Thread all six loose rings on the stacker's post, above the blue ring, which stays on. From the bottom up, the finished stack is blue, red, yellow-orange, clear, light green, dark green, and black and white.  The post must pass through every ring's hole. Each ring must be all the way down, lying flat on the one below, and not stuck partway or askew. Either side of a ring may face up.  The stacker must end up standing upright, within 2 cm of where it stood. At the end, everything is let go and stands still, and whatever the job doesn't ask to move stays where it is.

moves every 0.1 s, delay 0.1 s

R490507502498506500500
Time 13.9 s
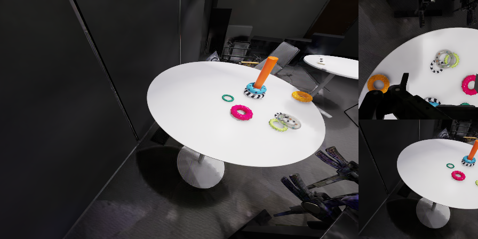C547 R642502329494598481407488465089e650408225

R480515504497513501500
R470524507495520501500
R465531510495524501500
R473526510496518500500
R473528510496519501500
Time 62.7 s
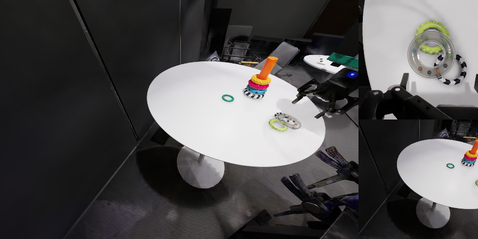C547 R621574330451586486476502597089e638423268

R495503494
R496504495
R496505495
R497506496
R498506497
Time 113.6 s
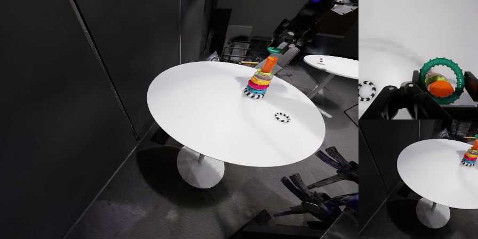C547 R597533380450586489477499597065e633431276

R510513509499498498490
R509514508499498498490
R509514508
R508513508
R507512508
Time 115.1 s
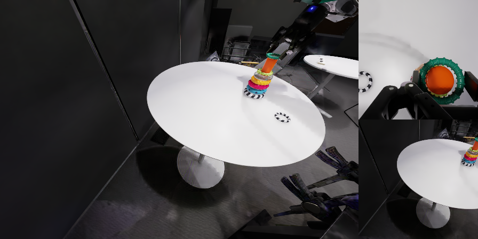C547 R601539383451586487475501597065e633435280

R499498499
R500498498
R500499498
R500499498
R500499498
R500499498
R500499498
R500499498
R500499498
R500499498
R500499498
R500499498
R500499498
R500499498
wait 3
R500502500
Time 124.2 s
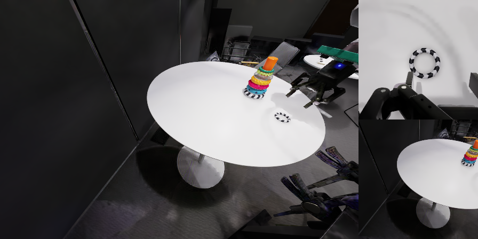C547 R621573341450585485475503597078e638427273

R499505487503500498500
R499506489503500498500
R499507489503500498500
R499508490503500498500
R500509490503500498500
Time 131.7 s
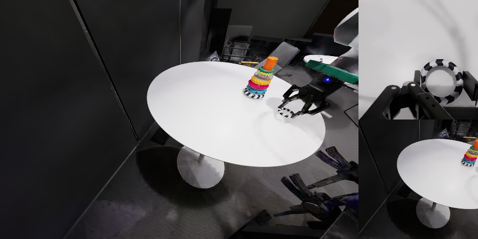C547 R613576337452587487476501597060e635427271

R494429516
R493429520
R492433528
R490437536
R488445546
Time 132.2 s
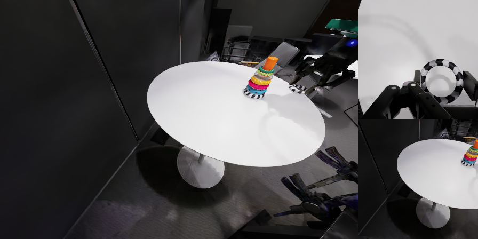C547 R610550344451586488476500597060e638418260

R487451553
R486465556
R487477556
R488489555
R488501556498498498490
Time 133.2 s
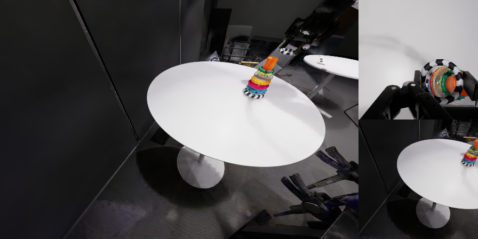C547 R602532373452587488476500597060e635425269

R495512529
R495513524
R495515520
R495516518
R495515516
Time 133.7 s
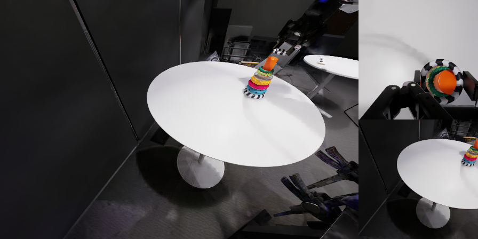C547 R602534378453587488476501597060e634430275

R495515516
R495515515
R494514514
R494513513
R494511512
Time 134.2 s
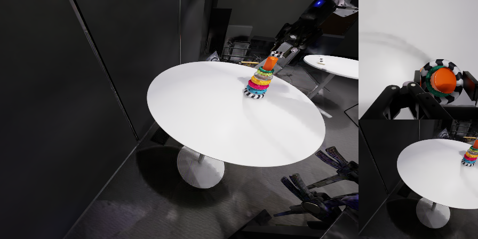C547 R602536380453587487476501597060e633432277

R494509511
R494508511
R494508510
R494507509
R495506507
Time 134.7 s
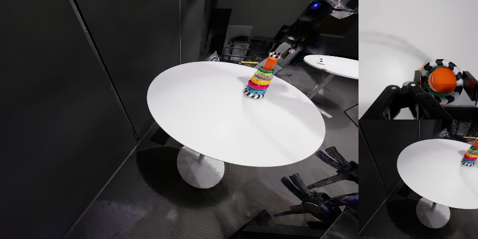C547 R601538381452587487476501597060e633433278

R497503505
R498500502
R499498500
R500497499
R500498498
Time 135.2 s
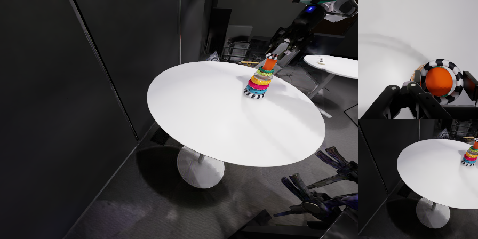C547 R600539383451586487476501597060e633436280

R501499497
R501499497
R501499497
R501499497
R501499497
R501499497
R501499497
R501499497
R501499497
R500499497
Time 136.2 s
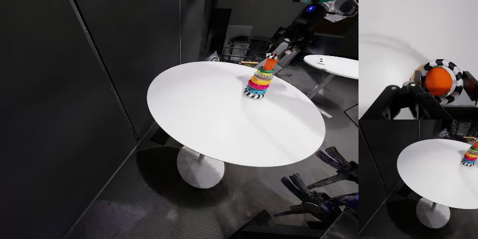C547 R600539383451586486475501597060e633435280

R500499498
hold
hold
hold
hold
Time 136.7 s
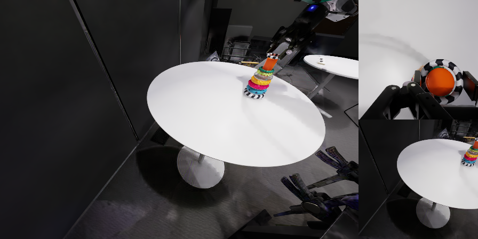C547 R601539382451586486475501597060e633435280

hold
R500502502
R500503503
R500505504
R500507504
R499509505
R499512506
R499514507
R499516508
R499514509
R499515509
R500515509
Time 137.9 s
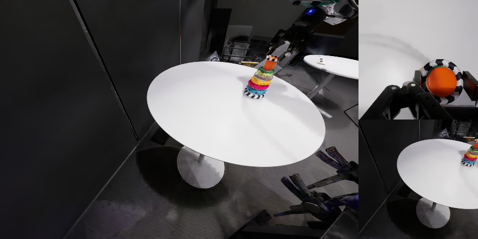C547 R600541381451586485475502597060e633436281

R500515509
R500516508
R500516508
R500516507
R499517507
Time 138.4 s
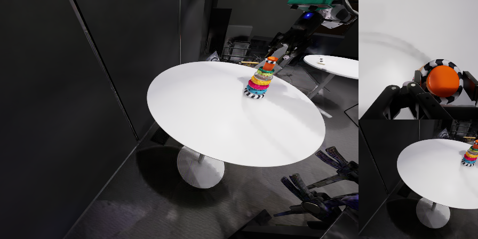C547 R601544381451586485475502597060e633437281

R499517506
R499517506
R499517506
R500517506
R500516506
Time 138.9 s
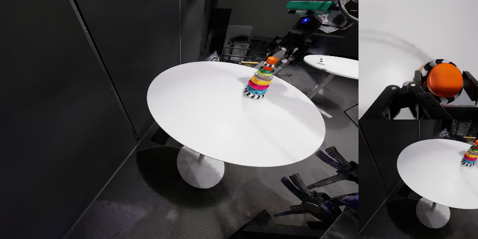C547 R601547381451586485475502597060e633437282

R500514507
R499511507
R499509508
R499508508
R499508508
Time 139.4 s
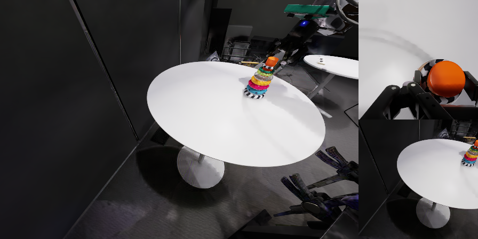C547 R601549381451586485475502597060e633438283

R499508508
R499507506
R500505505
R500502504
R500500504
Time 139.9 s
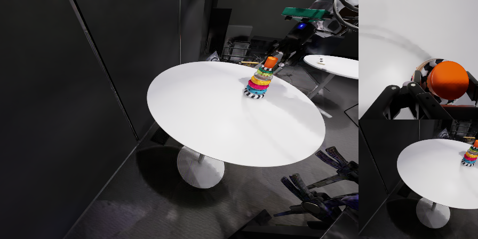C547 R601551382452586487475501597060e632439283

R500499503
R500499503
R500499502
R500499501500500500528
R500499500499500500528
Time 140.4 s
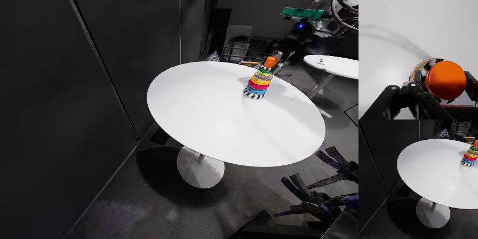C547 R601551383452586487475501597060e632439283

R503493500499500500528
R507487500499500500519
R514475501499500500510
R519465500
R526452500
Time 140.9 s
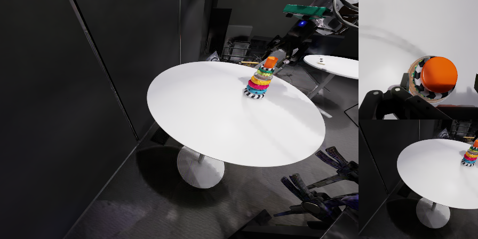C547 R603547386450586489476499597088e634439283

R531444498
R532443497497499498500
R530447496497500497500
R520464493497500497500
R511481491497500497500
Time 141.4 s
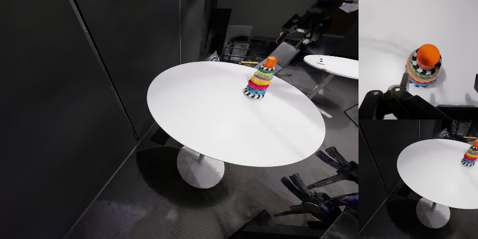C547 R613528389449585489475497597088e638436281

R505493489496500497500
R503499488496500497500
R503499489496500497500
R503499490496500496500
R503499492497500497500
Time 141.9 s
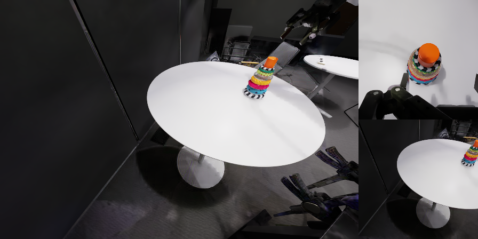C547 R614527388450586487475500597088e639435281

R501497494
R500497496
R500497498
R501498499
R501499499
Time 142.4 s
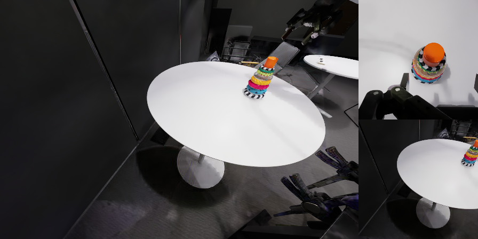C547 R614527387452586486475502597088e638435280

hold
hold
hold
hold
hold
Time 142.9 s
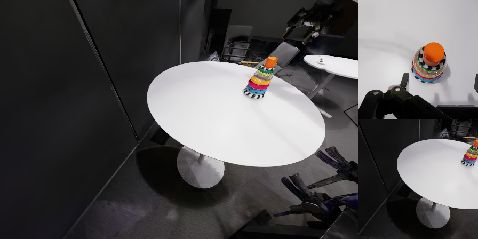C547 R614526387452586486475502597088e638434280

hold
hold
hold
hold
hold
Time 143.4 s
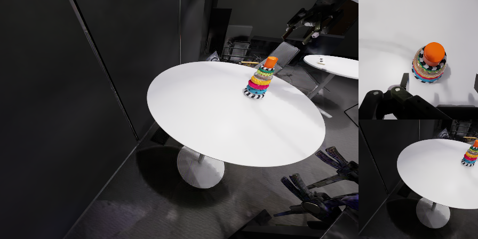C547 R614527386452586486475502597088e638434280

hold
hold
hold
hold
hold
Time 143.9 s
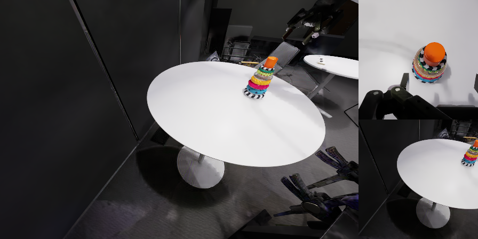C547 R614527386452586486475502597088e638434280

done
